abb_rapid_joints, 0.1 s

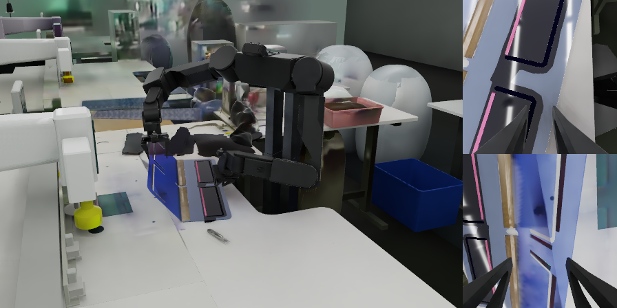R joints -38 68 60 -108 -69 12 69, 442 -303 140, 5 19 -98, 76 -64 -8, 67. L joints 18 -10 -64 97 16 -51 -56, 284 -111 21, -14 -53 -83, -89 44 -13, 30. Torso joints 20. Base. Camera 1590 1069 794, -71 -61 -34, -65 76 0
T_ROB_R: MoveAbsJ [-38.4,67.5,59.9,-108.4,-69.5,12.4,69.1], vmax, fine, tool0;
T_ROB_R: g_MoveTo 67.4;
T_ROB_L: MoveAbsJ [18.2,-10.4,-64.4,96.7,15.7,-51.4,-56.5], vmax, fine, tool0;
T_ROB_L: g_MoveTo 30.5;
Set_torso [20.0];
Set_base [0.0,0.0,0.0];

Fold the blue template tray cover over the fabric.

T_ROB_R: MoveAbsJ [-38.5,67.7,60.0,-108.5,-69.4,12.0,69.4], vmax, fine, tool0;
T_ROB_R: g_MoveTo 67.0;
T_ROB_L: MoveAbsJ [17.5,-10.4,-64.6,96.3,15.7,-50.7,-57.6], vmax, fine, tool0;
T_ROB_L: g_MoveTo 30.4;
